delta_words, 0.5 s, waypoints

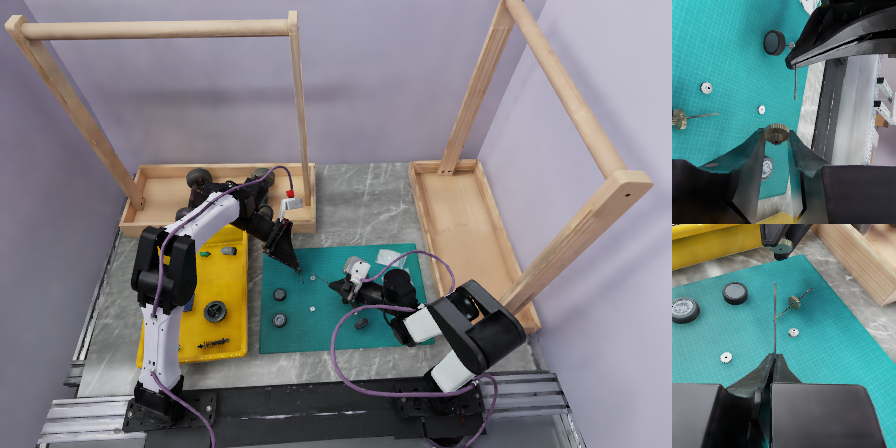R 1 888 421, -89 16 43, 42 -12 90, 1. L -99 855 471, 85 44 -28, 22 -78 -58, 19. Camera 972, 1 82 57, 100 -1 0

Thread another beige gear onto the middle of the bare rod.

R right 0 close 1 L right 19 up 8 near 12 tipnear 1 tipright 3 close 6
